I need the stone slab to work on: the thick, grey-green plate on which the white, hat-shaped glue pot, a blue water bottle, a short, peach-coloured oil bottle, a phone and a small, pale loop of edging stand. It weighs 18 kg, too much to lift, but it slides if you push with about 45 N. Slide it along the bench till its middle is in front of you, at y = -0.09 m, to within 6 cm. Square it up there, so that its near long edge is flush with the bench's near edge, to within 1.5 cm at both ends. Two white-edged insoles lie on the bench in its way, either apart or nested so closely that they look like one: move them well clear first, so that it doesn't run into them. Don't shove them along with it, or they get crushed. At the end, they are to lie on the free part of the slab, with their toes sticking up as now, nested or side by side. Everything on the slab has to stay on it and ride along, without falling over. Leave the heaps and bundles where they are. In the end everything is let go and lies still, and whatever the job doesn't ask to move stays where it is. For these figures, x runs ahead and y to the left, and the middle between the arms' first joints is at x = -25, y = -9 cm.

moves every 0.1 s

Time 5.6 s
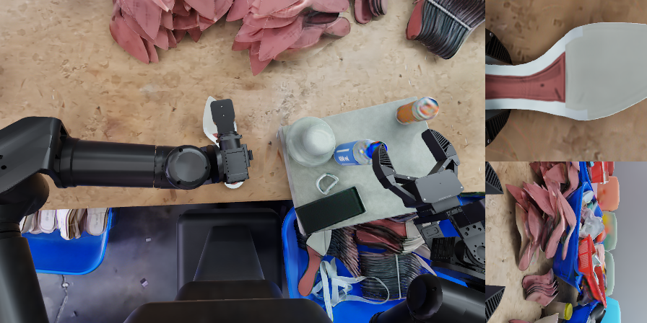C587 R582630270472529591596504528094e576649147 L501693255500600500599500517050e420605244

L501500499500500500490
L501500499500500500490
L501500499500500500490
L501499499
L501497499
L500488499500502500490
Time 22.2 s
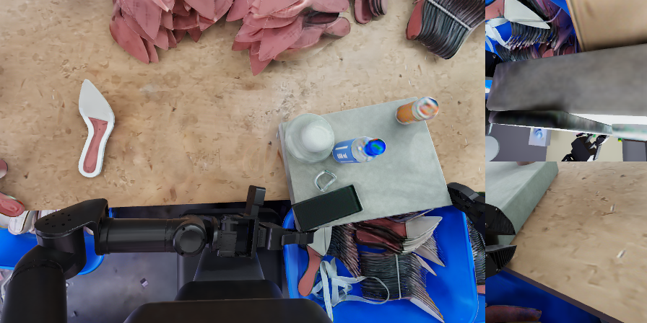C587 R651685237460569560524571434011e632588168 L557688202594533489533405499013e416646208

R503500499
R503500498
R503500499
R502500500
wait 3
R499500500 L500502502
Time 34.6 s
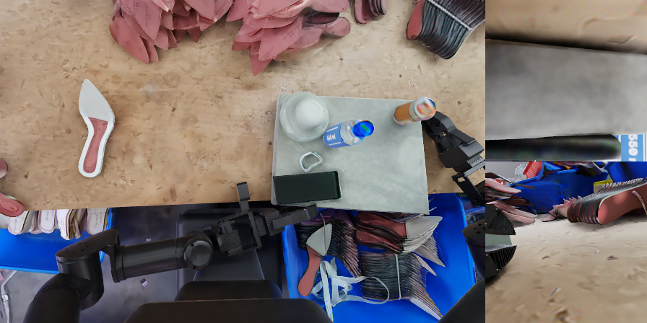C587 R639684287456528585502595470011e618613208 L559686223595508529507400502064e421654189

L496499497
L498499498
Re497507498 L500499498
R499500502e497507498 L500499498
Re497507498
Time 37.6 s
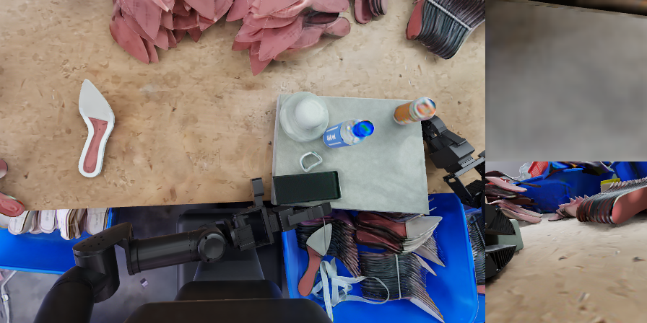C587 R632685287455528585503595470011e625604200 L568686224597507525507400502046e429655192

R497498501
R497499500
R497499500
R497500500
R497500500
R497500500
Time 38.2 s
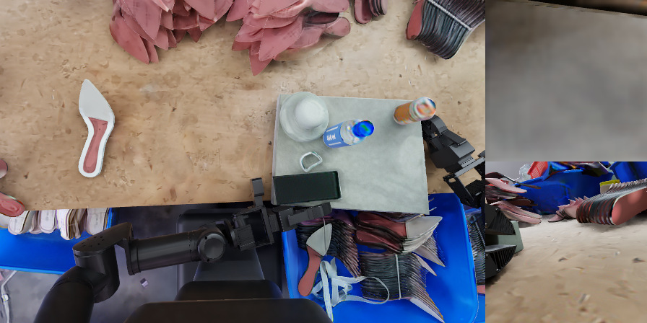C587 R632684287455527585502596471011e625604199 L568686224597507525507400502046e429655192

R497500500
R497500500
R497500500
R497500500
R497500500
R497500500
R495501500 L500500501
R492501500
R490502500
R488502500 L499501501
R486502500
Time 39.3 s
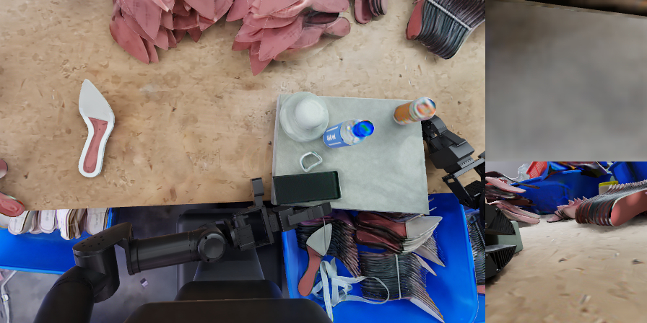C587 R632684287457527586503596471011e626602198 L568686224597507525507400502046e429655192

R484503500 L499502501
R482503500499498502500 L499502501
R480503500499497502500 L498502501
R478504500499497503500 L498503501
R476504500499497503500 L498503501
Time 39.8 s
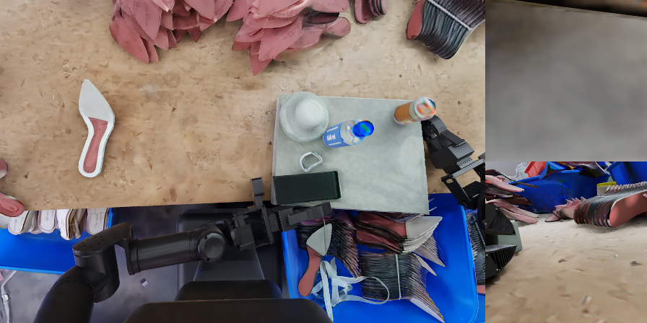C587 R633684287459528587505596471011e627601196 L568686224597507525506400502046e429655192

R476504500499496503500 L497504501
R475504500499496504500 L495505501
R474504500499496504500 L494507501
R473504500499496504500 L492508501
R473504500499496504500 L491507501
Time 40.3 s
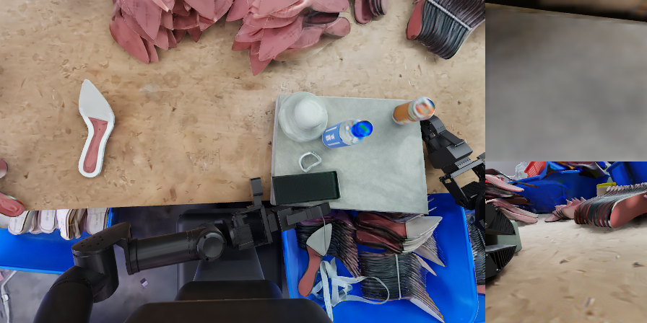C587 R632684287459528587505596472011e628600195 L567686224597505525505400502046e428655192

R472504500499496504500 L491507501
R472503499498496504500 L491507501
R472503499498495504500 L491507501
R472503499499495504500 L490507501
R472503499499496504500 L490507501
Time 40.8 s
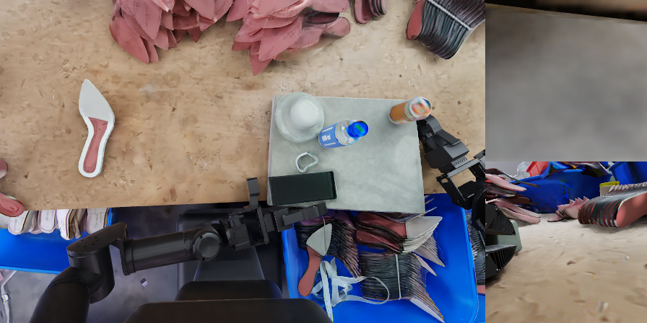C587 R629684287459528587505596472011e628599194 L565686224597505525505400501046e426655192

R472503498499496504500 L490507502
R472503498499496504500 L491507502
R472503498499496504500 L491507501
R472503498499496504500 L490507502
R471503498498495504500 L490507502
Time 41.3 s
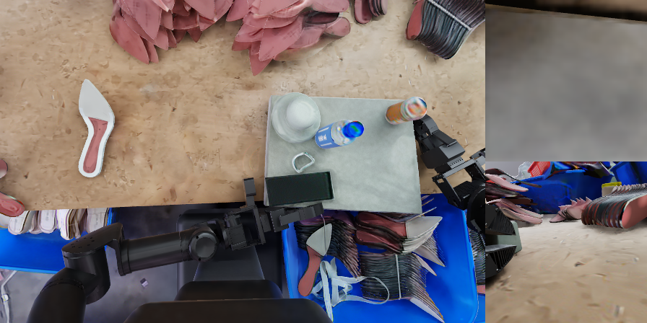C587 R627684287459528587505596472011e629598193 L563686223597505524505400501046e424654192

R472503498498495504500 L490507502
R472503498499496504500e500503497 L490507502
R472503498499496504500e500503496 L490507502
R472503497499496504500 L490507502
R472503497499495503500 L490507502
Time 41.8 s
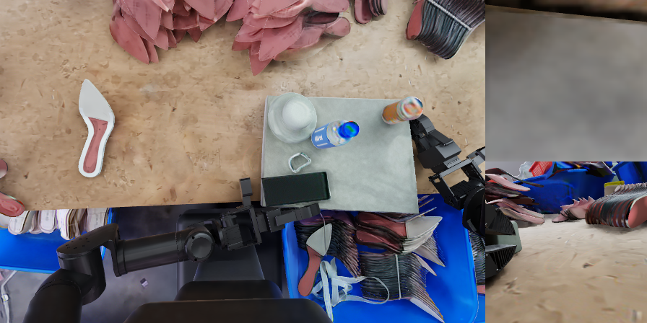C587 R624684287459528587504596472011e629598191 L560686223597505524505400501046e422654192

R472503497499495503500 L490507501
R472503497499496504500 L490507501
R472503497499496504500 L490507502
R472503497498496504500 L491508502
R472503497498495504500 L491507501
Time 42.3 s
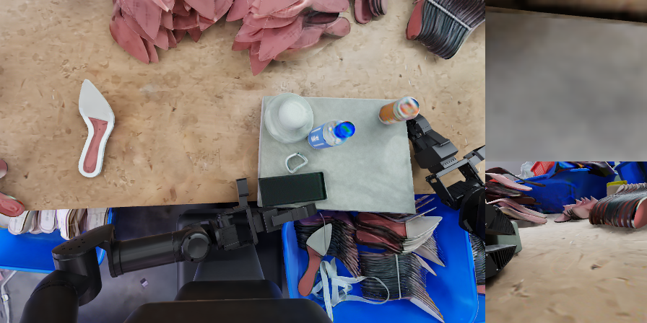C587 R622684287459528587504596472011e630597190 L558686223597505524505400501046e420653192

R471503497499495504500 L490507501
R470503497499495504500 L489507501
R471503497499496503500 L490507501
R472503496499496503500 L491507501
R471502496499495504500 L490507501
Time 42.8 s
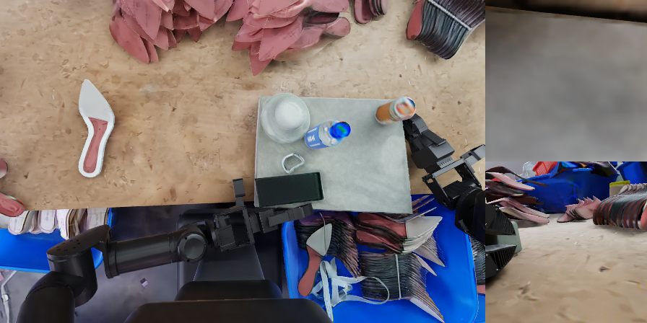C587 R619684287459528587505596472011e630596190 L556686223597505524505400501046e418653191

R471502496498495504500 L490507501e494499493
R471503497498495504500 L490507502e494499493
R471503497499496504500 L491507502
R471502497499496504500 L490507501
R470502496499495504500 L490507501
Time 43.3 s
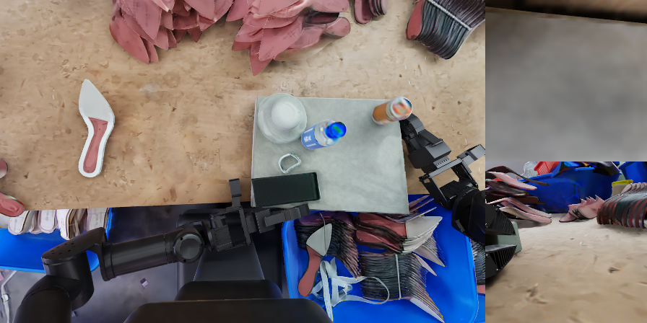C587 R617684287459528587505596472011e630596189 L553686223597505524505400501046e416652190

R470502496499495504500 L490507501
R471502496499495504500 L490507501500498502490
R470502496499495504500 L490507501
R471502496499496503500 L490507501
R471502496499496503500 L490507502
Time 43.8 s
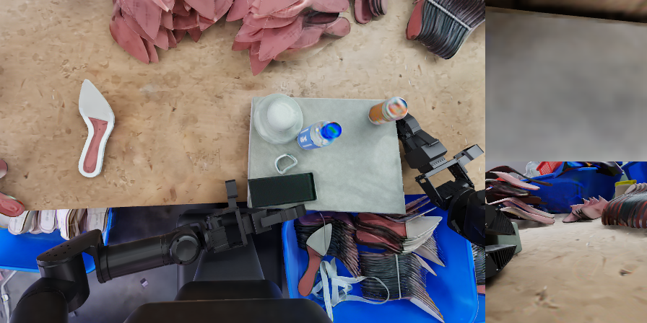C587 R615684287459528587505596472011e630595188 L551686223597506525505400501046e414652189

R471502496499495504500 L490507502
R471502496498495504500 L490507502
R471502496498495504500 L490507502
R470502496499495504500 L490507502
R470502495499496504500 L490507502
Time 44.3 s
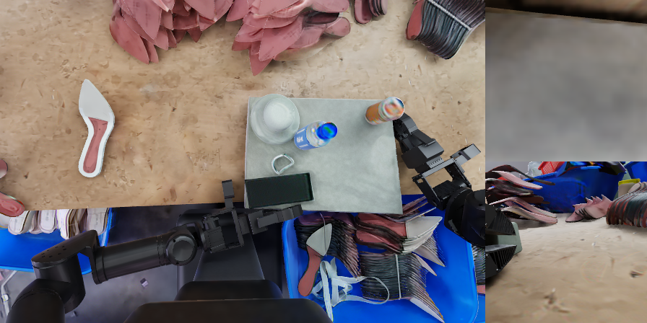C587 R612684287458528587505596472011e630595188 L549686223597505525505400501046e412651189

R471502495499496504500 L490507502
R470502495499495504500 L489507502
R471502495499495504500 L489507502
R471502495499495504500 L490507502
R471502495499495503500 L490508502
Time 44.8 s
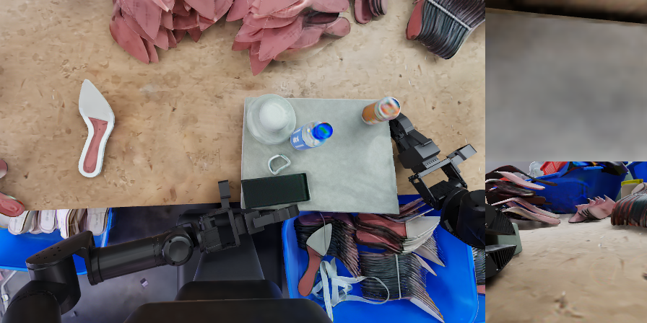C587 R610683287458527587505596472011e630595188 L546686222597505525505400501046e410650188

R471502495499495503500 L490508502
R470502495498495504500 L489507502
R470502495498495504500 L489507502
R470502495499496504500 L489508502
R471502495499496503500 L490508502
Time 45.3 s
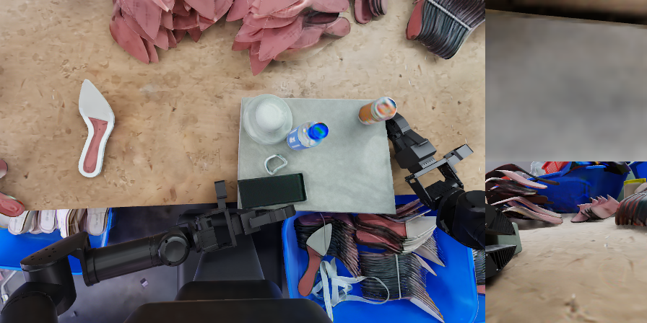C587 R607684287458528587505596472011e630595188 L544686222597505525505400501046e408649188

R471501494499495504500 L490507502
R470501494499495504500 L489507501
R470501494499495504500 L489508502
R471501494499495504500 L490508502
R473502494498495504500 L492508502
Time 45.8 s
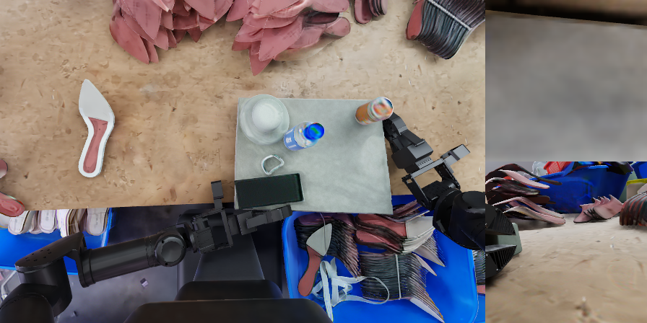C587 R605683287458527587505596472011e631594187 L542686222597505525505400501046e406648188

R473502494498495504500 L492507502
R473502495499495504500 L492507502
R478502495499495503500 L494507501
R482502495499496503500 L496506501
R484502496499496503500 L496505501
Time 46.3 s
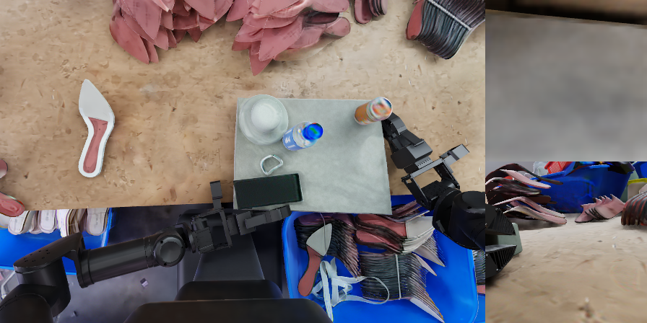C587 R605683287458527586505596472011e631594187 L541686222597506525505400501046e406648188

R484502496499496504500 L496505501
R486503496499496503500 L497505501
R489503497499496502500 L497504501
R491503497499497502500 L498503501
R493503497499497502500 L498503500
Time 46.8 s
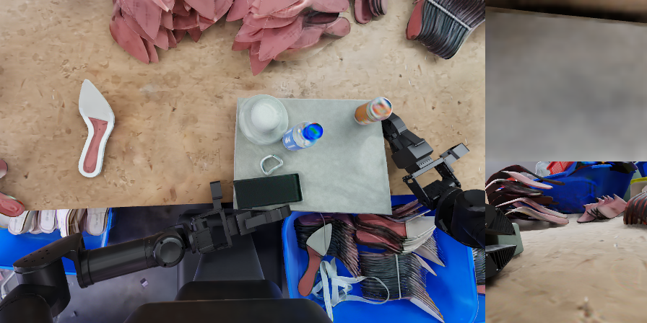C587 R605683287455527585503596472011e630595188 L541686222596506526506400502046e406648187

R493503497499498502500 L498503500
R492503497 L498503501
R492503497 L498503501
R492503497 L498503500e500501495
R492502497 L498503500e500501495
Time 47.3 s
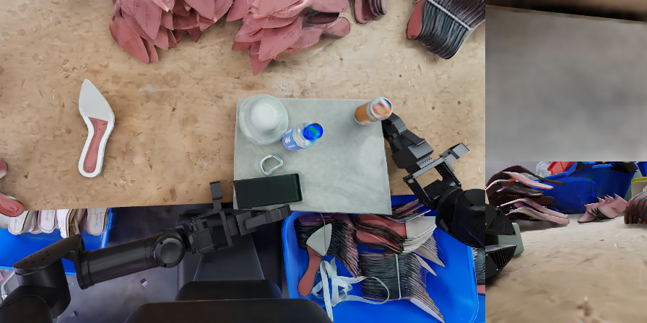C587 R605683286455526585503596472011e630595188 L541686222596506526506400501046e406648187

R492502497 L498503500
R492503497 L498503500
R492503497 L498503500
R492502497 L498503500
R492502497 L498503500
R492503497 L498503500
R492503497 L498503500
R492502497 L498503500
R492502497 L498503500
R490503497 L498503501
R488502497 L498503501
R485502497 L498503501
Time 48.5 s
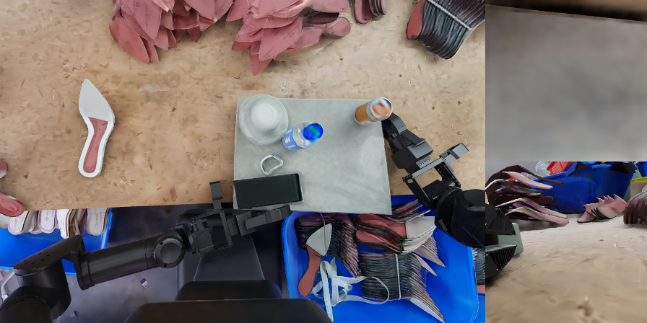C587 R605683287456527586503596472011e630595188 L541686222596506526506400501046e406648186

R483502497 L497504501
R481502497499497502500 L497504501
R479502496499497502500 L497504501
R477502496499497502500 L497504502
R475501496499496503500 L497504502
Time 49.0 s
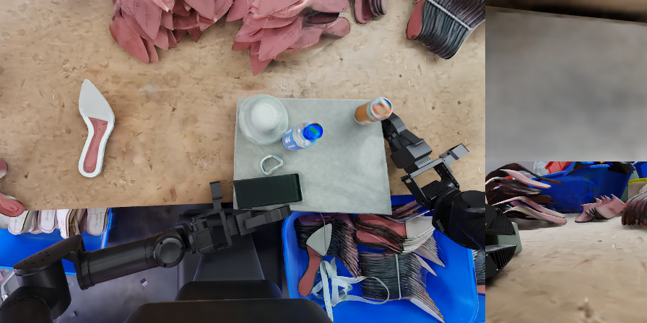C587 R605684287458527586505596472011e630595188 L541686222596506526506400501046e406648186

R472501496498496504500 L497505502
R470501496498496504500 L496505502
R470501496499495504500 L495506503
R470501496499495504500 L494506503
R470501495499495504500 L493507504
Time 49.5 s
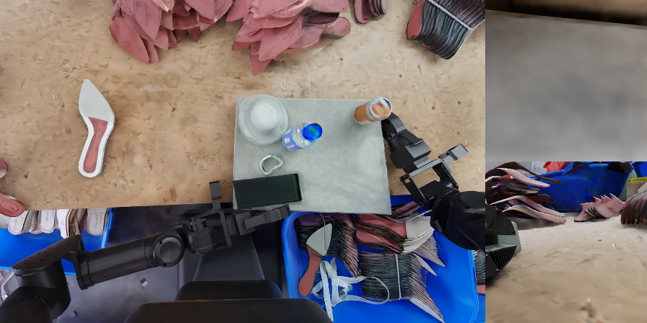C587 R604684287459528587505596471011e631594187 L541686222597506526505400501046e405648186

R469501495499495504500 L492508504
R500500500500500500500 L500500500500500500490
R500500500 L500500500
R502501500
R502501500
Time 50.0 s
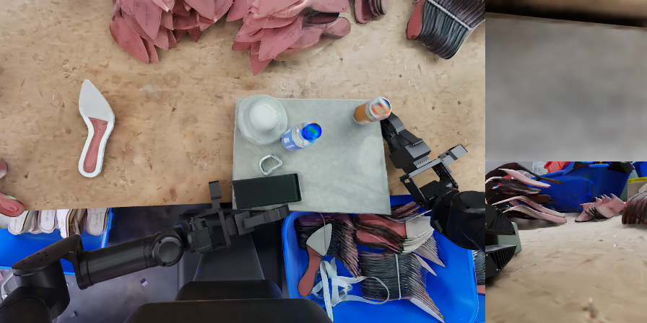C587 R604684287458528587504596471011e631594187 L541686222597505525505400501046e405648186

R504501500 L497501500500500500519
R505501501 L494501499500500500519
R506501501 L493500499500500500515
R507500501 L496496498500500499506
R507500501 L497495498
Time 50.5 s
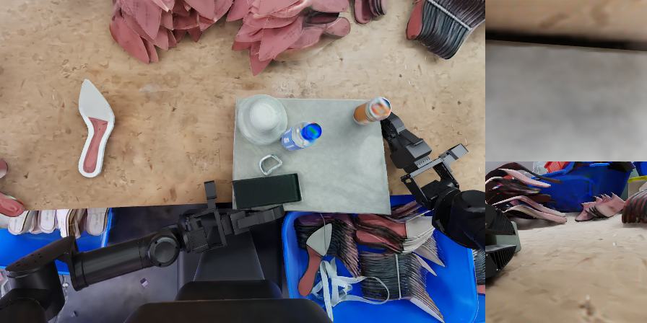C587 R605684287458528586504596471011e630595188 L537688222596507526507400501062e403647186

R507500501 L497496497
R507500501 L498496497
R505500501 L500496497
R504500501 L502496498
R504500501 L502496498
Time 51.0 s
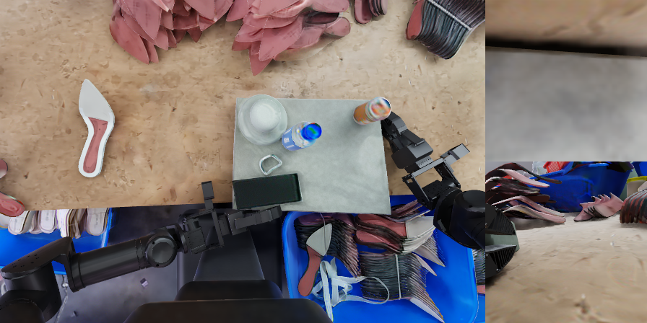C587 R606684287458528586504596471011e630595188 L536688222596507526507400501063e402646186

R504500501 L502496498
R504500501 L502497498
R502500501 L502498498
L501498499
hold
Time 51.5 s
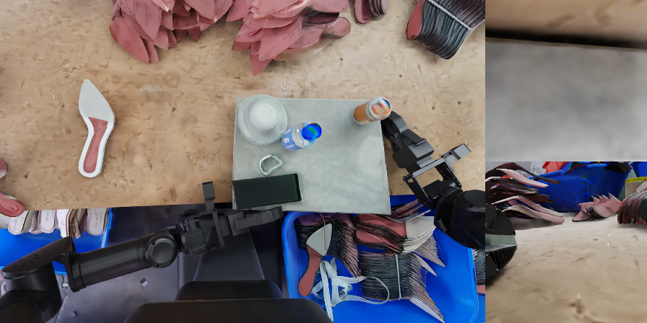C587 R606684287458528586505596471011e630595188 L536687222596506526505400501063e402646186

hold
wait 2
R500500500500498501500 L502500501
R500501500500497502500 L503500501500499500500
R500501500500496502500 L507500502500497501500
R498502499499496502500 L509501503500497502500
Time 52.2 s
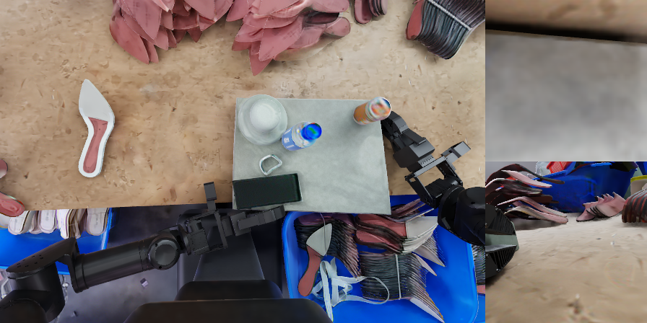C587 R606684287454527585503596471011e630596189 L538687222596507528506400502063e403647185

L507499501
R498500499 L506499502500498500495
R495500498 L506500502500497500495
R496500499 L505500501
R497500498 L502502501499499501484
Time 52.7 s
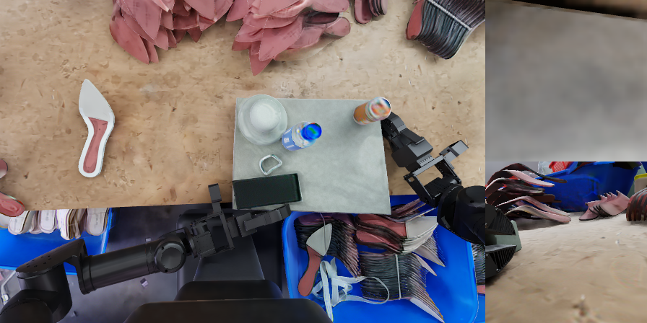C587 R604684287453527584503596471011e630596190 L541686223595507531506400502057e406649184

R497500498 L501502501500499501485
R495500498 L501500501500500500475
R495500498 L501500500500500500482
R495500498 L501500500500500500480
R495500498 L501500501500500500480
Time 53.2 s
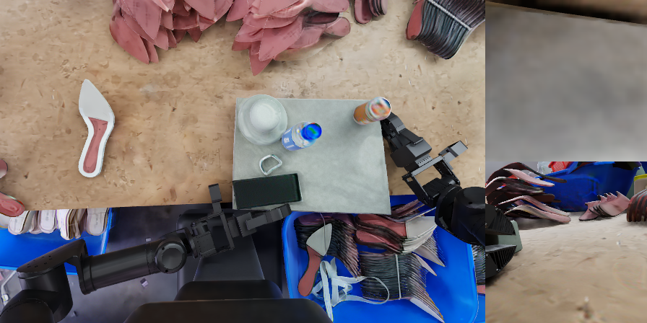C587 R604684287454527584504596471011e630596189 L541686223595507531507400502046e406649184

R495500498 L501500501500500500480
R495500498
R495500498
R495500498
R495500498
R495500498
R495500498
R495500498
R495501499
R495501499
R495501499
R495501499
R495501499
R495501499
R495501499
R493500498 L500500501
R490500498
R488500498 L500501501
R485500498 L499501501
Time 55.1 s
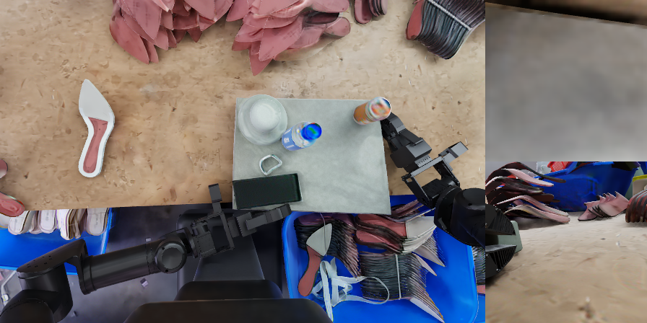C587 R604684287455528585504596471011e630595188 L541686223595507531506400503046e406649184

R483500498500498502500 L499502501
R481500497500497502500 L499502501
R478500497499497503500 L498502502
R476500497499497503500 L498503502
R474500497500496503500 L498503502
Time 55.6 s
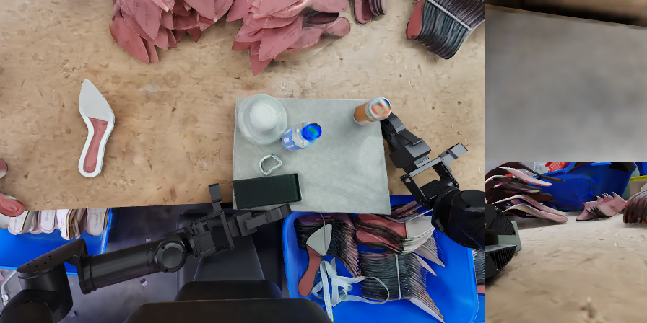C587 R604684287457528586505596471011e630595188 L541686223595506531506400503046e406649184

R471499496500495503500 L497504502
R471499496499495504500 L496505503
R471500496499495504500 L494506503
R470500496499495504500 L492507504
R469499496499495504500 L490508504
